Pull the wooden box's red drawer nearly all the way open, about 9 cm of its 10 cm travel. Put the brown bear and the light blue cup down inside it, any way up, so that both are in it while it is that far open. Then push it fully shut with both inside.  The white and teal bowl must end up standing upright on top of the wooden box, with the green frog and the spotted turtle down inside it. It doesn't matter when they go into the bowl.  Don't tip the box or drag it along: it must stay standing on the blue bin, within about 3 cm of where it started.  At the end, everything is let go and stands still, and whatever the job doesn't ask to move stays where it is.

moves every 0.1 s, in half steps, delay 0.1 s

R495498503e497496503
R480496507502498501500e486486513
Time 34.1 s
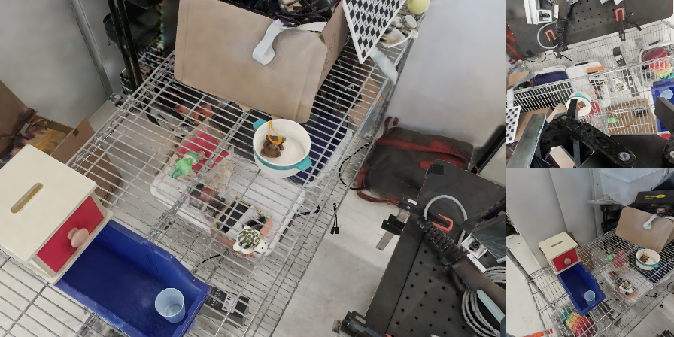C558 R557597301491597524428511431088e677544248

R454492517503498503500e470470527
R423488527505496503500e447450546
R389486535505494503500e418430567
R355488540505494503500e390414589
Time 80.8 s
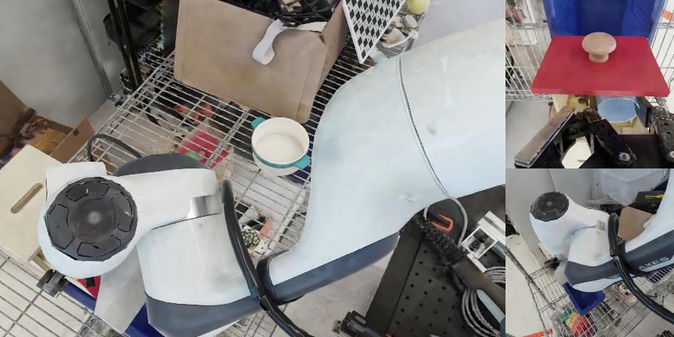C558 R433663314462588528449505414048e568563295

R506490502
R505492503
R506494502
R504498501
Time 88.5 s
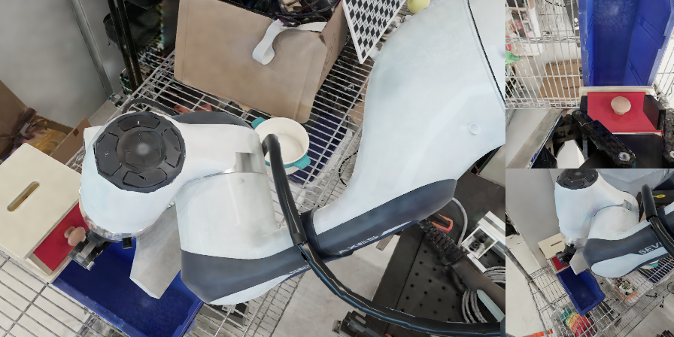C558 R445656320464591521449500414067e577553300

R492498500
R491500502
R493502502
R496504501
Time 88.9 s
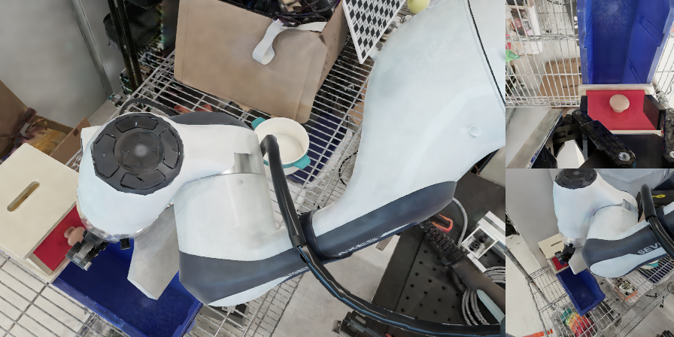C558 R444655320463590522449500414067e577553300

R498506501
R498506499
R498506499
hold
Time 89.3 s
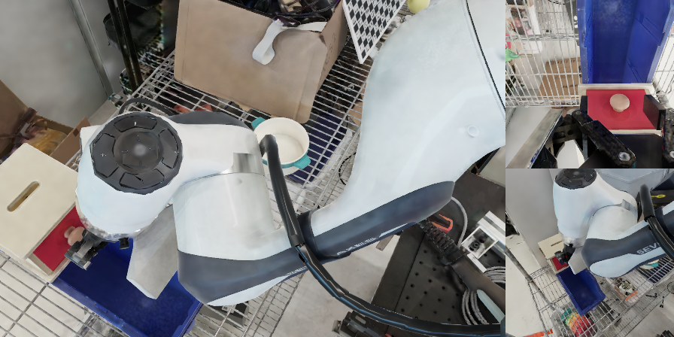C558 R444656320463590522449500414067e577554300

hold
hold
hold
hold
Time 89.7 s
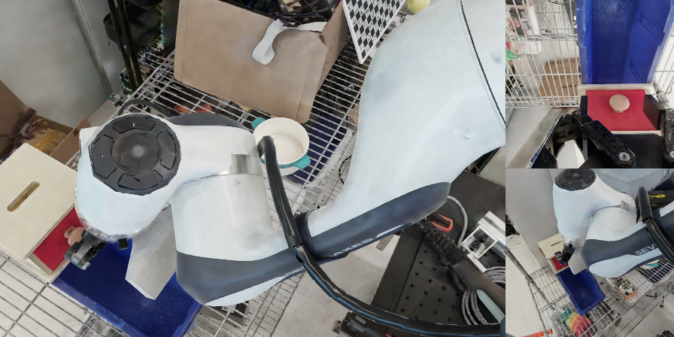C558 R444656320464591522449500414067e577554300

hold
R504500501e501498502
R505502505501498498500e501500502
R505504512501494496500e501502504
R505506520503490495500e498504508
R506510531504484491500e497508510
R506514541505480489500e494512513
R506518547505478489500e493514517
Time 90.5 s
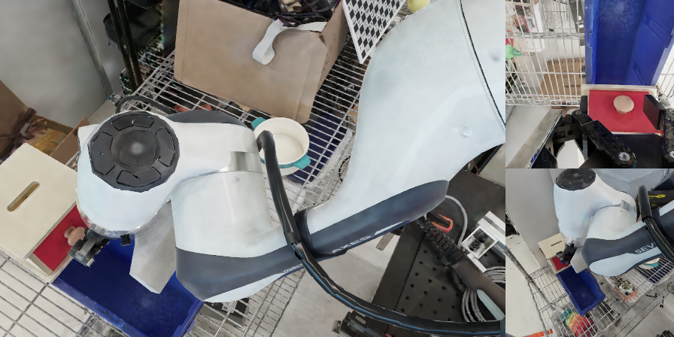C558 R445657323465591523454505411067e576555301

R505522551506474487500e491518518
R507526553504470486500e491520520
R508528556504468485500e491520520
R509528560504464485500e490522522
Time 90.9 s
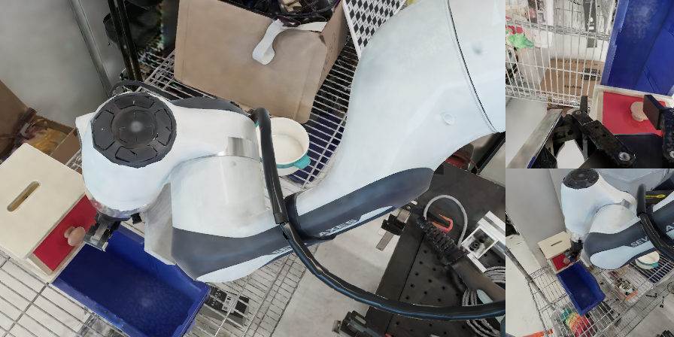C558 R446660331469592523466512407067e575557303

R510530563507462483500e490524522
R512530565505460483500e490524524
R513532568505458483500e490526524
R513532570505456483500e490528524
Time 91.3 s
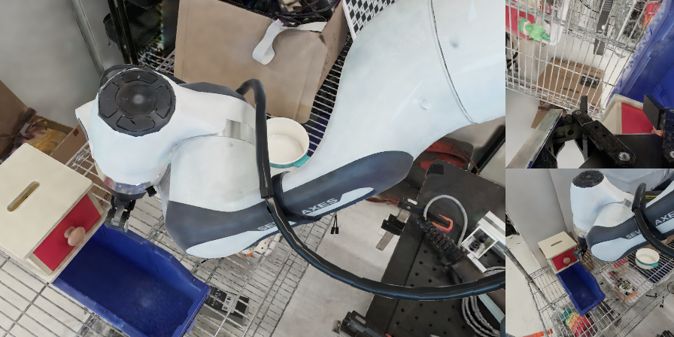C558 R449665341473594522486519403067e574560306

R514532572505454483500e489528526
R515532570504454485500e491530527
R517532571502452484500e491530527
R518534571502452484500e491532527
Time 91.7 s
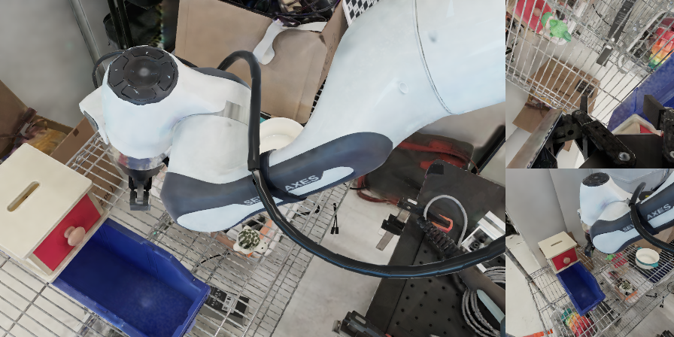C558 R452670353478595520513523404067e573564309

R518532571502450486500e493532527
R517532569502450486500e493532527
R518532567499450487500e493532527
R518530565499452487500e493532527
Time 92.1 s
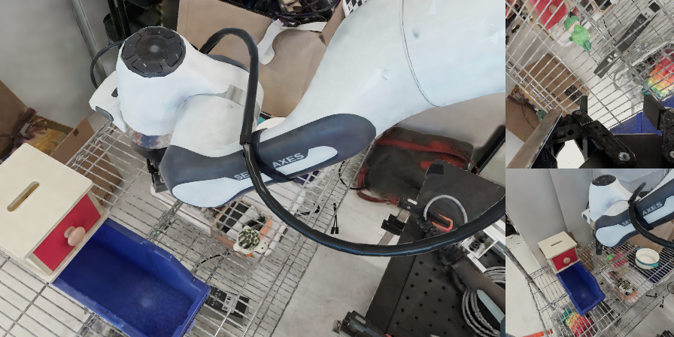C558 R456674362481597518535524409067e572567312

R519530563499452489500e495532528
R517528560498452491500e495532526
R518528558498454491500e495530526
R516526556498456493500e498530524
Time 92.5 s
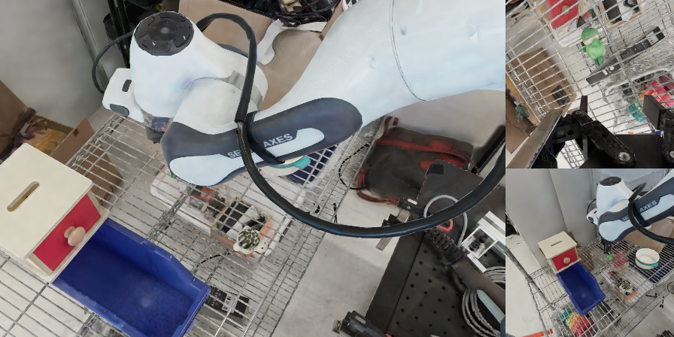C558 R460679371485598515560521423067e571571315

R515524552497458495500e498528524
R514520547497462495500e498526522
R513518545497464497500e499524520
R512516540497468497500e499524518
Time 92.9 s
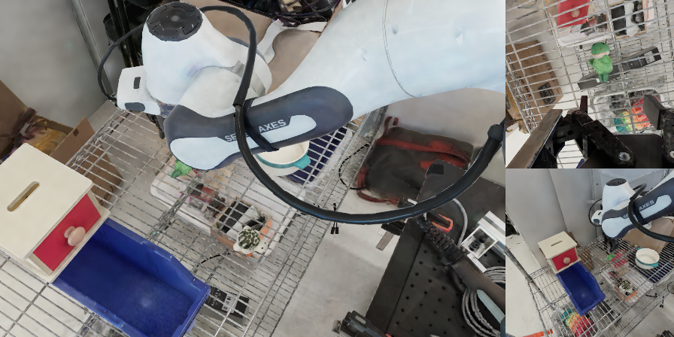C558 R463683377486598513573519434067e571574317

R509514537496470499500e499522518
R508512533496474499500e500520516
R505510528496480501500e500516515
R504508524496484501500e501514513
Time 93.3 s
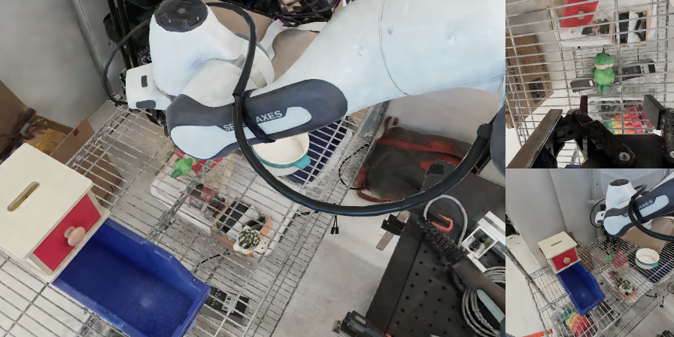C558 R465685381487599511582517446067e570576319

R501504519495490503500e501510511
R498502514497494503500e502508509
R499500512497496505500
R497500512497498505500
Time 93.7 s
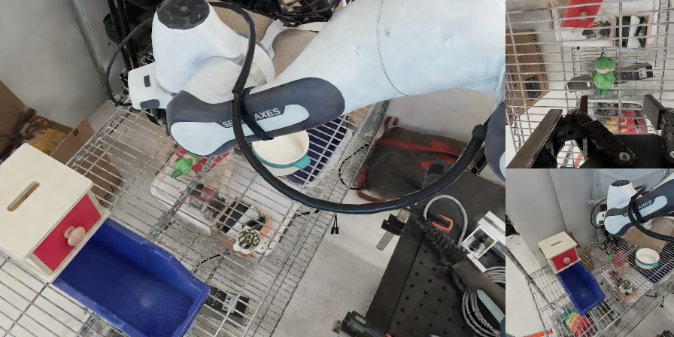C558 R465685382488599511584516448067e570577319

R497498512495498505500
R497498512495498505500
R497500510
R498500506
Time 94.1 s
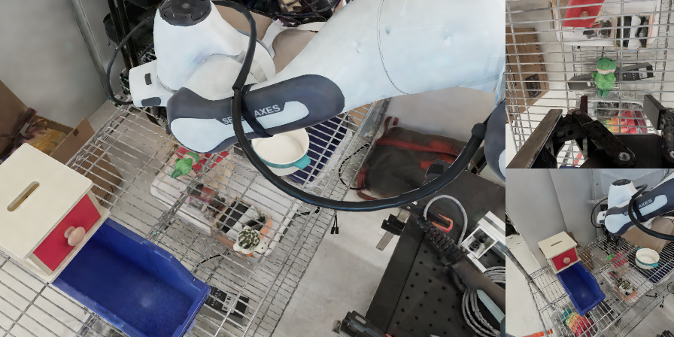C558 R465685383486599510584517449067e571577320

hold
R497500497
R497500495
R497500495
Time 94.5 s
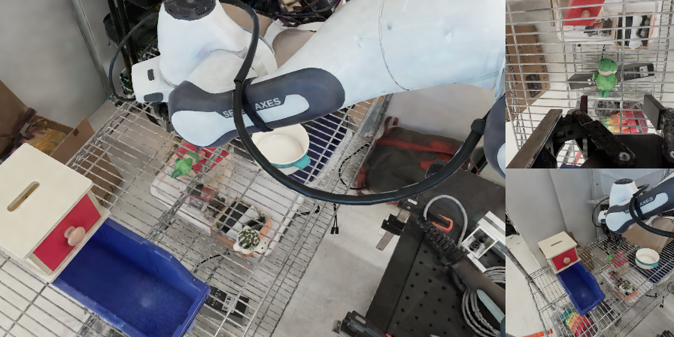C558 R465685383485599508584517449067e571578321

hold
hold
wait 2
R497528503502504501500
R492554506500506500500
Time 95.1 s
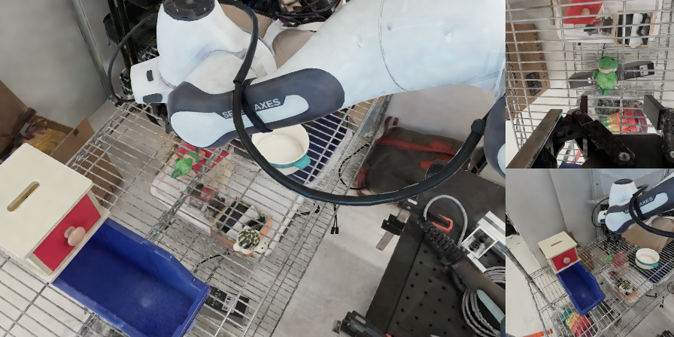C558 R465686383485599508584517449067e570579321

R487580509500508500500
R482596514501510502500
R482574514503510503500
R477566517503510503500
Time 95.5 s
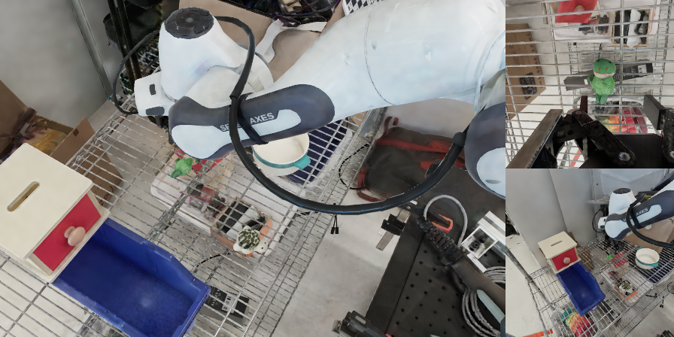C558 R465698383487599506583515447067e569586322

R477556517505508503500
R477544517505508503500
R479542515505506503500
R482538514505506503500
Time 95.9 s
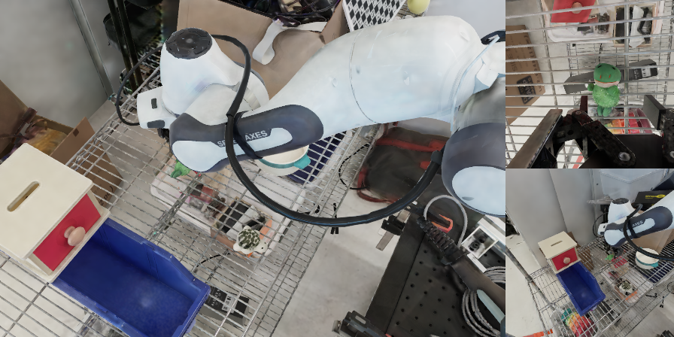C558 R464706384487599506582515445067e567594323

R482532514505504503500
R484522512505504503500
R485518510505504503500
R487514511505504503500
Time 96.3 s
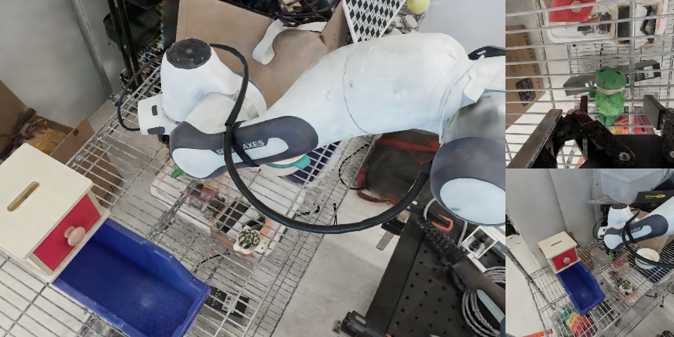C558 R463710384486599507582515445067e567599323

R487516511504504501500
R487518509504504501500
R489520510
R492516506
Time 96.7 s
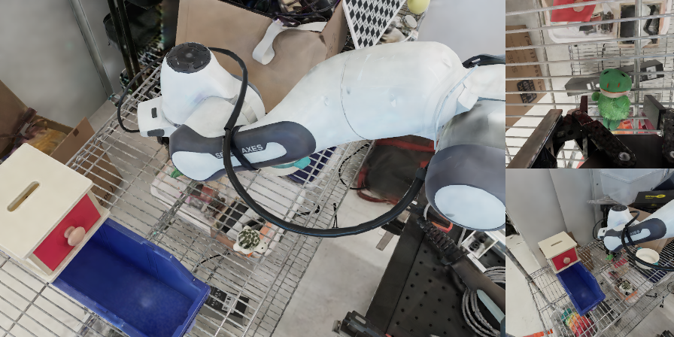C558 R462712385486599507582516445067e566603323

R494510507
R495502505
R495498505
R497496503
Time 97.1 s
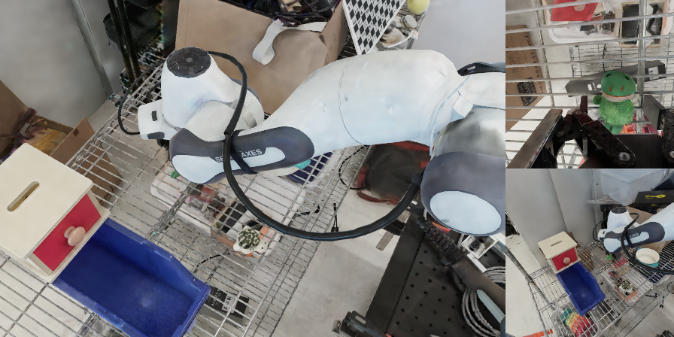C558 R461714385485599507582517445067e566605323

R499498502
hold
hold
hold
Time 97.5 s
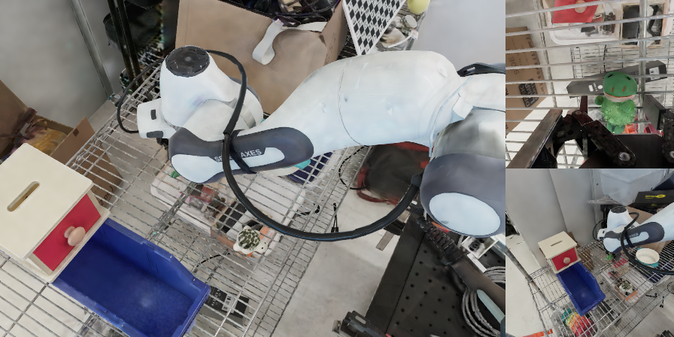C558 R461714386486599508581517444067e566605323

hold
R499500502500500500460
R501500502500500500460
R501500502500500500460
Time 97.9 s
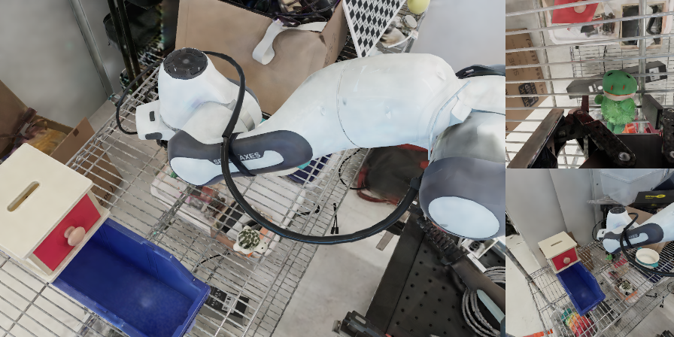C558 R461714385486599509581517444054e566606323

R500500500499500502460
R500500500499500502460
R500500500499500502465
R500500500500500500465
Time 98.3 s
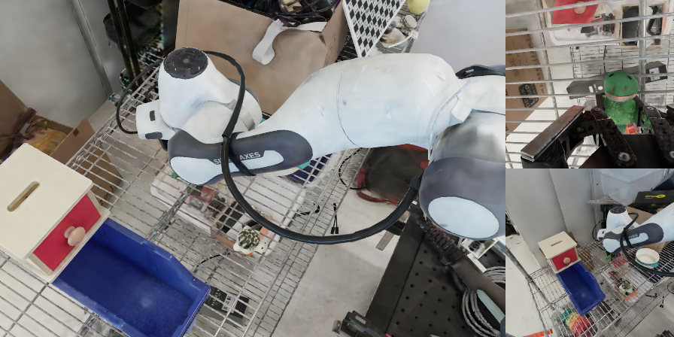C558 R461714385486599509581517444034e566605323

R500500500500500500465
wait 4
R505462497
R512426493
R527384491500504500490
R547352486500508500490
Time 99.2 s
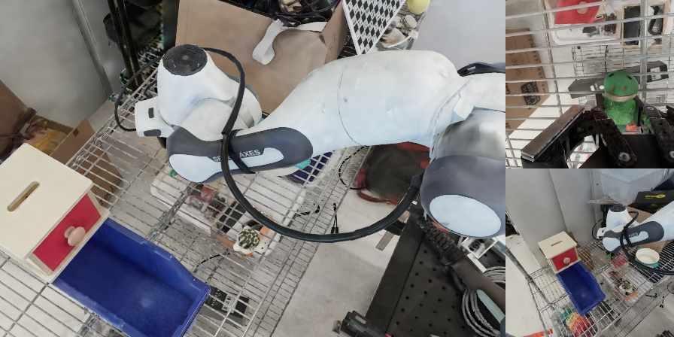C558 R460708386485598509581518444035e566600322

R574360486501516498490
R599382487499522498490
R619422488499530498490
R629452489499534498490
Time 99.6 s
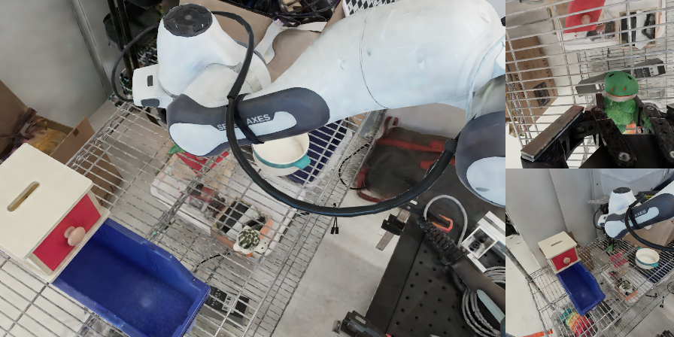C558 R468689388486598512573518435034e570581321

R633476490499538498490
R631488489501540498490
R629492490501542498490
R625490489500542500490
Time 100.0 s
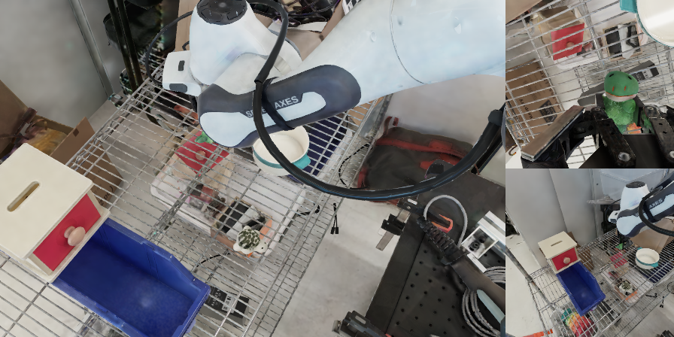C558 R484689391490598514559517421034e574569319

R623488489502542501490
R620486490502542501490
R593486485502530501490
R585486483499526502490
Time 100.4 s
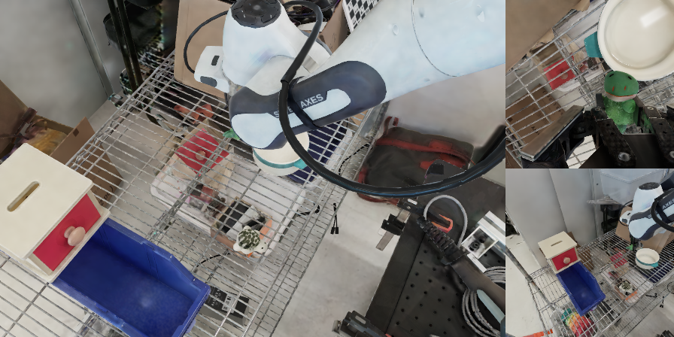C558 R497689393493598517543518411034e577563317

R577486483499526502490
R574488484499524502490
R560488485501518502490
R554488483501516502490
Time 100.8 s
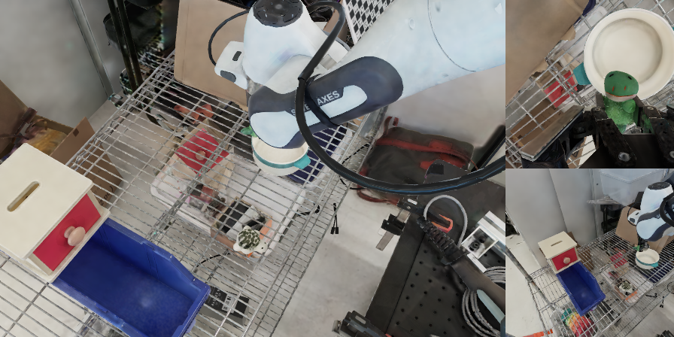C558 R505689394495598517532518407034e579560316

R548488482501514502490
R546488481499512502490
R544488483499512502490
R541488484499510502490
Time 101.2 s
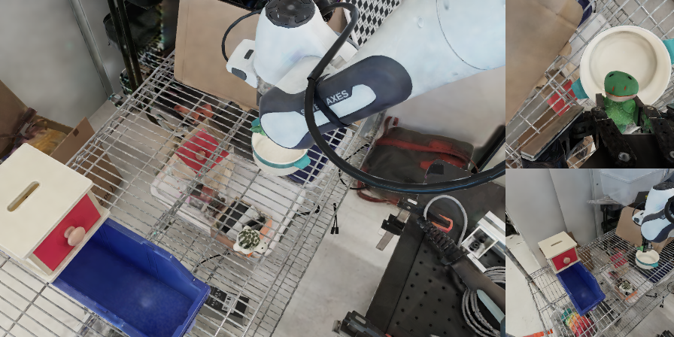C558 R509690395496598518527518405034e580558315

R540488484502510501490
R538488483502510501490
R536488481501508502490
R528488480
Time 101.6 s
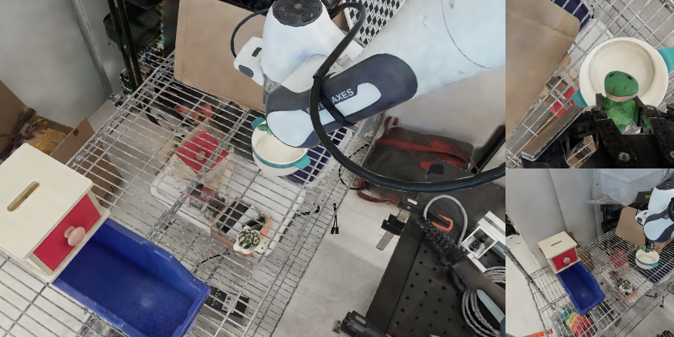C558 R512689395497598518523519404034e581557315

R524488479
R522488481
R520488480
R520490480
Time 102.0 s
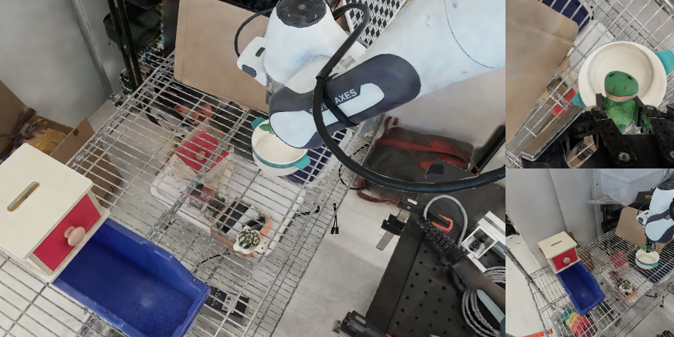C558 R513689395497598519522519404034e581556314

R518490480
R518492480
R517496484
R513500489
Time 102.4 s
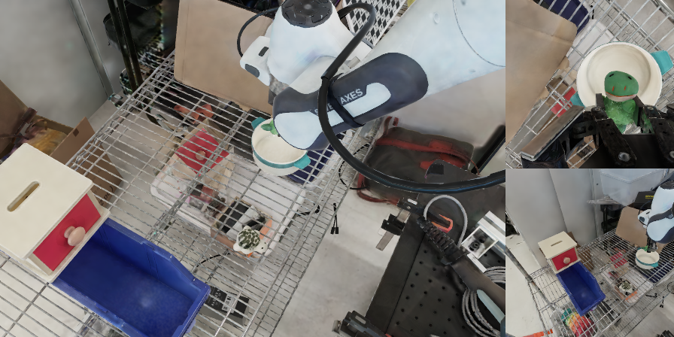C558 R515688393495598519521519404034e582555313

R507502496
R502504501
R497504503
R497504503
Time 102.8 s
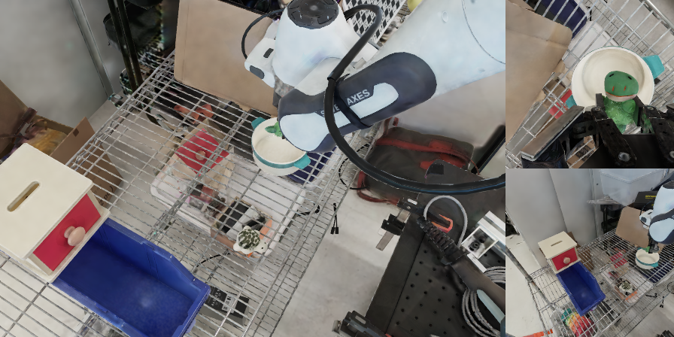C558 R516688392496598518521519404034e583554313

R495504503
R495504503
R497504503
R497504505
R497504505
R497504505
R497504505
R493528513
R491552520
R488574528
R487584532
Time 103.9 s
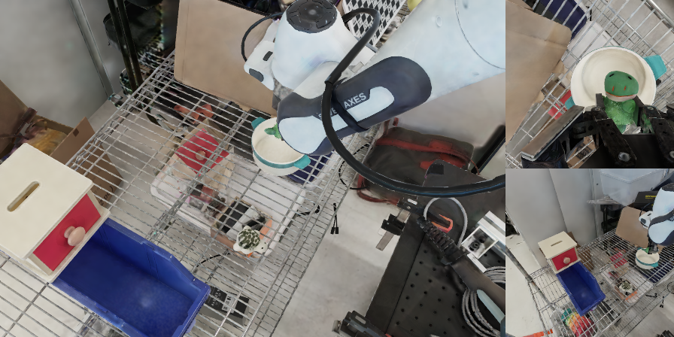C558 R515692393496598519521519404034e581557314

R487566527
R486556523
R485548519
R486530513
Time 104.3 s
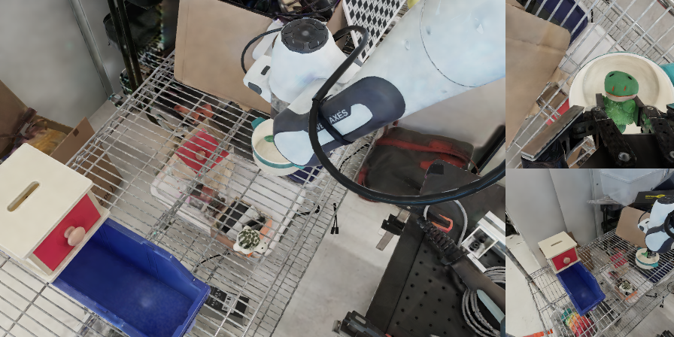C558 R515702396497598520520520404034e577564317

R486530513
R487528511
R489530511
R489524510
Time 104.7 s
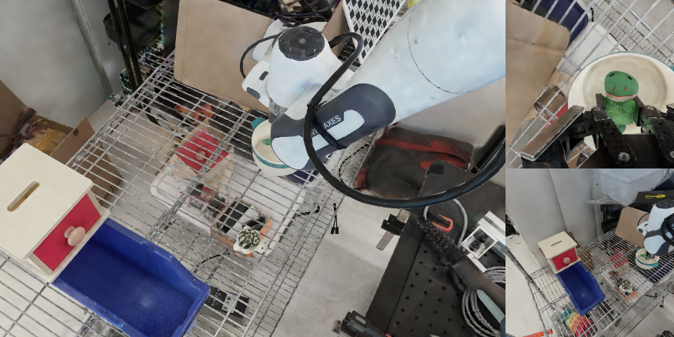C558 R515705397497598520520520404034e576566318

R489522510
R489520510
R489520510
R490522508
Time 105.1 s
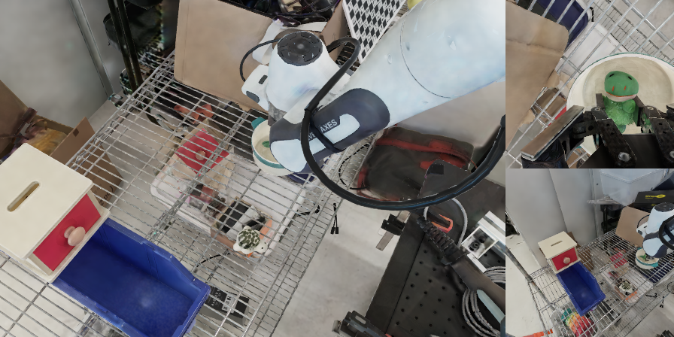C558 R515709398497598520520520404034e575569319

R490522508
R490518508
R490512506
R492506506
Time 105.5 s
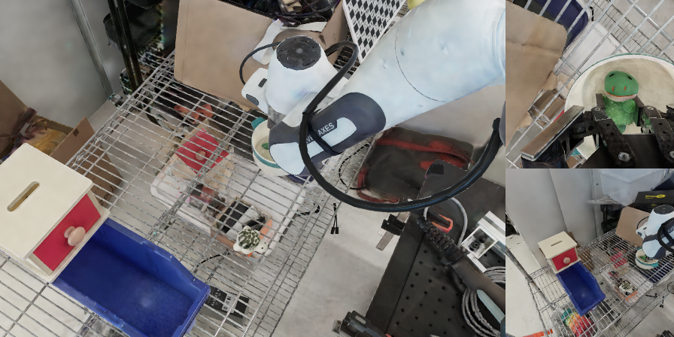C558 R514711398497598520520520404034e574570320

R492502506
R493502504
R493502504
R493502504
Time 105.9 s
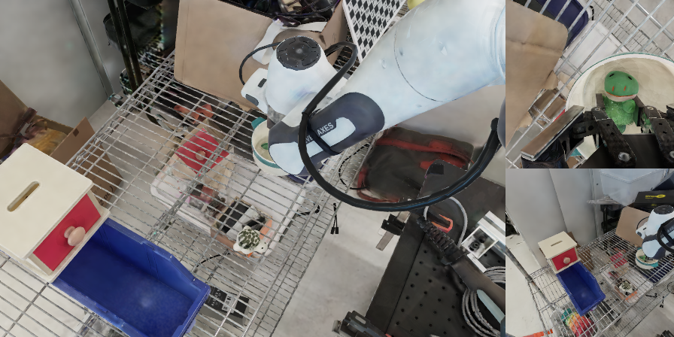C558 R514711398496598519521520404034e574571321

R495502503
hold
hold
hold
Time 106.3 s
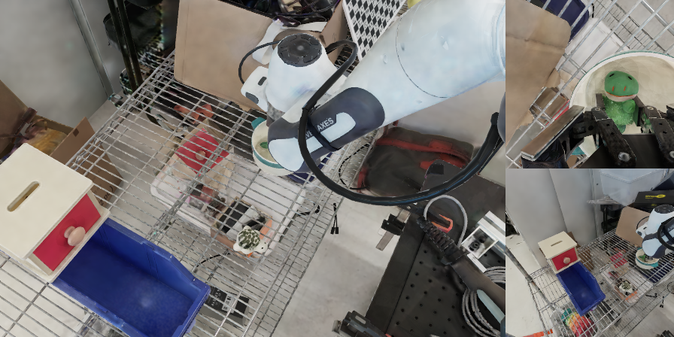C558 R513711399495598519521519404034e575571322

hold
R502500499501500498515
R502500499501500498515
R502500499501500498515
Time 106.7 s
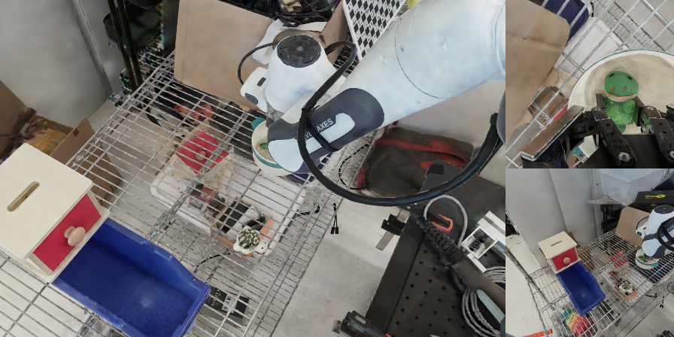C558 R513711399495598519521519404034e575571322

R502498499501500498514
R502498501501500498506
hold
hold
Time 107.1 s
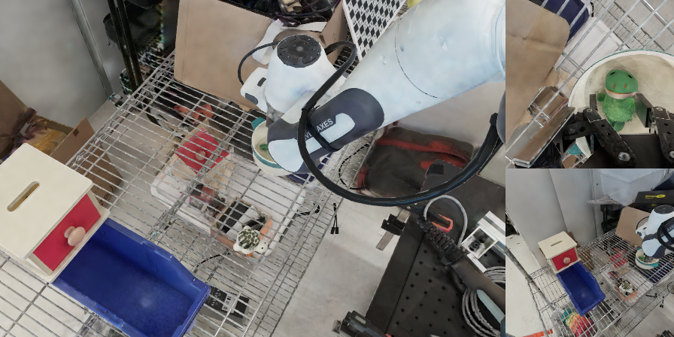C558 R513711399495598519521519404049e575572322

hold
hold
hold
hold
hold
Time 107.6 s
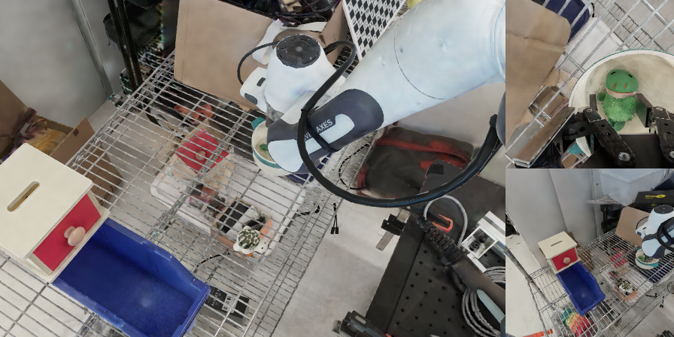C558 R513711399496598519522519404049e575571321

R504466493
R504432486
R505392474498502499500
R506360460
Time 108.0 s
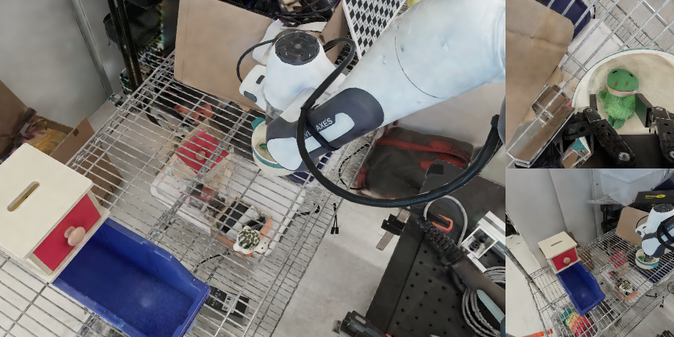C558 R512706399496598520522520405049e575568319

R507374434494512500500
R509402411491520502500
R507442394489528501507
R504472389489530501507
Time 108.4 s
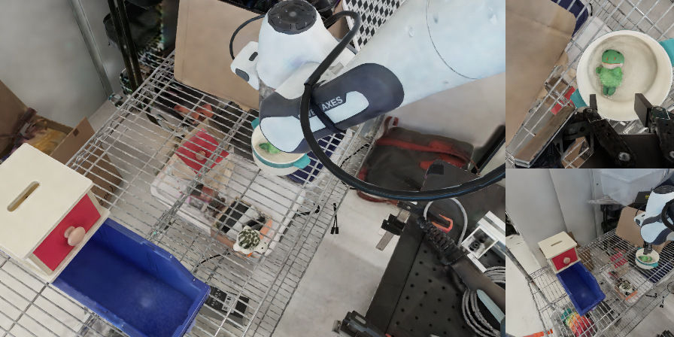C558 R509690392497598517516518403049e578559313

R500488390490534499510
R497492394489534501500
R494488397489534501507
R494484399489536501500
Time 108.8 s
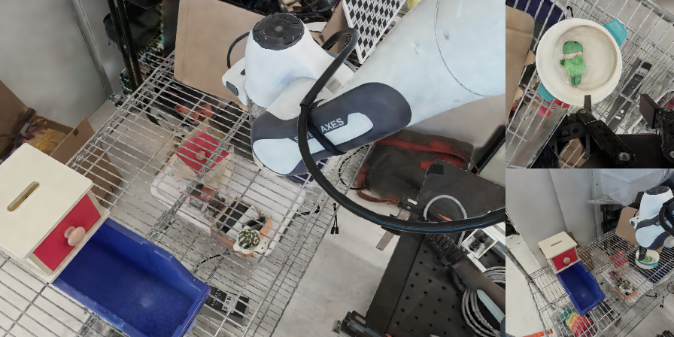C558 R505690377499599513501513401060e578556306

R495482400489536501506
R495480400487536503500
R495482400487536503507
R497482402487534503500
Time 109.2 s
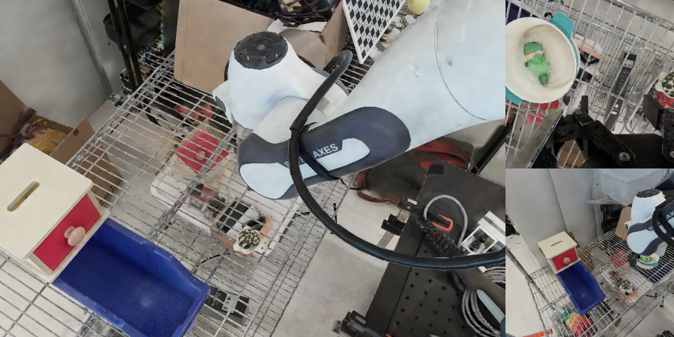C558 R501689363500600508484508402067e577554301

R506484429491526502500
R507484434492524500500
R508486438492524500500
R508486440492522500500
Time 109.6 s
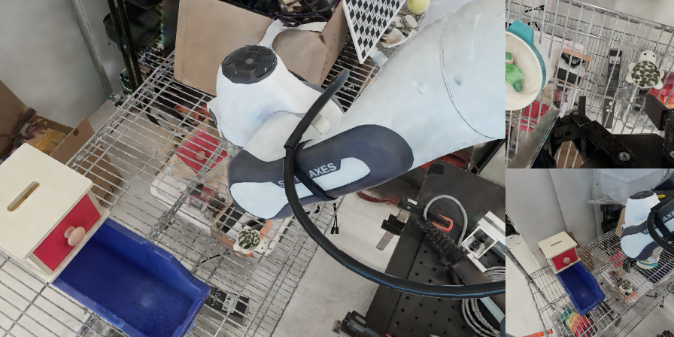C558 R498688354501600505473505404071e577553297

R511486451494518500500
R511488457496516501507
R514488462496514501507
R515488465496514501505
